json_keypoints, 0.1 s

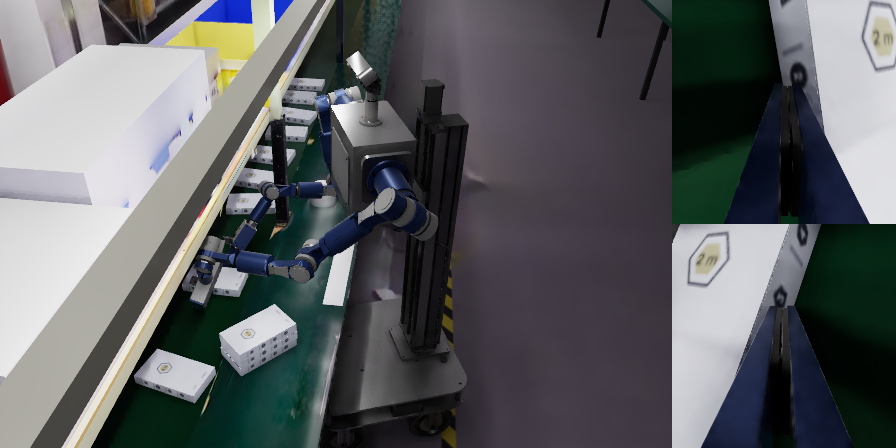R 527 -129 19, 65 34 -68, -2 -89 -46, 0. L 581 -7 18, 2 -60 -80, -47 -71 53, 0. Base. Camera 514 1540 1305, -18 -80 -56, -97 22 0
{"right": {"points": [449.5, -169.3, 100.8, 527.4, -120.0, 23.2, 526.9, -137.7, 14.0]}, "left": {"points": [579.4, 65.2, 113.2, 576.7, -14.4, 22.9, 586.2, -0.2, 12.3]}, "base": [0.0, 0.0, 0.000]}

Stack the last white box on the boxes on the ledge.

{"right": {"points": [450.2, -166.2, 104.4, 528.2, -115.5, 28.0, 527.9, -133.2, 18.6]}, "left": {"points": [577.7, 60.5, 115.7, 574.1, -20.2, 26.5, 583.5, -6.2, 15.7]}}
